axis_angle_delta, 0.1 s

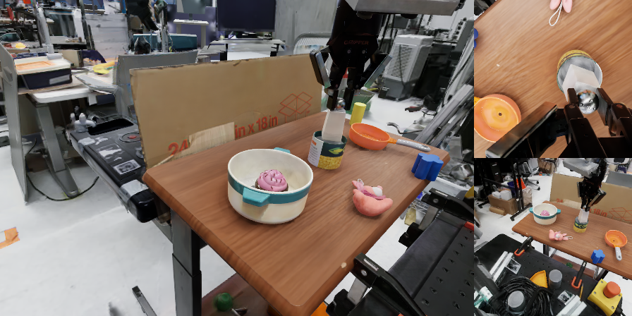R 537 -22 125, -1 -1 -100, 50 86 -2, 25. Camera 268 428 264, 68 -55 -48, -60 -79 6

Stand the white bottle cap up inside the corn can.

position: -0.1 0.1 -0.2; rotation: 0.72 -0.54 0.44 0.8; gripper: 0.0
